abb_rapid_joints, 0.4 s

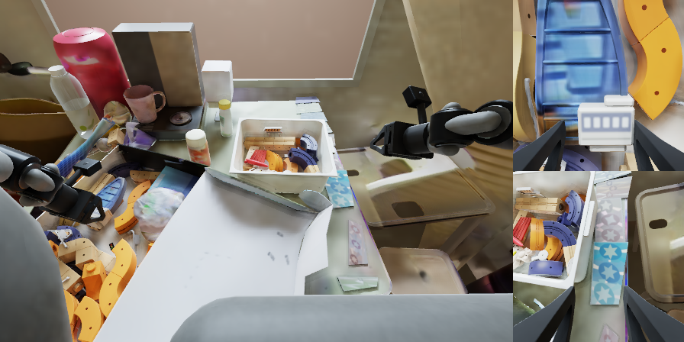R joints -87 60 -104 -96 115 5 6, 522 -241 224, 66 24 -71, 10 -97 -24, 40. L joints -70 57 -104 -58 81 19 -25, 436 471 73, 27 -8 -96, -29 -96 0, 54. Torso joints 709. Base. Camera 63 62 608, 70 -1 -71, -1 -100 1
T_ROB_R: MoveAbsJ [-87.4,60.4,-104.1,-96.0,114.6,5.2,5.6], vmax, fine, tool0;
T_ROB_R: g_MoveTo 40.5;
T_ROB_L: MoveAbsJ [-69.7,56.8,-104.3,-58.0,80.7,19.3,-25.1], vmax, fine, tool0;
T_ROB_L: g_MoveTo 53.8;
Set_torso [708.8];
Set_base [0.0,0.0,0.0];

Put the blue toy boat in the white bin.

T_ROB_R: g_MoveTo 41.6;
T_ROB_L: MoveAbsJ [-69.7,56.7,-103.9,-58.0,80.7,19.4,-25.0], vmax, fine, tool0;
T_ROB_L: g_MoveTo 43.8;
